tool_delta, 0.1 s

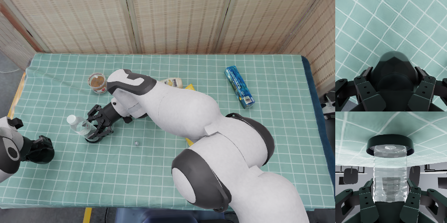R -331 786 237, -82 34 -47, 50 0 -87, 51. L -496 768 142, 1 100 2, 85 -2 53, 70. Camera 860, -1 93 37, 100 2 0

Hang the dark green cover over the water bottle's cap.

R500500500500500500461 L496507451503498498460
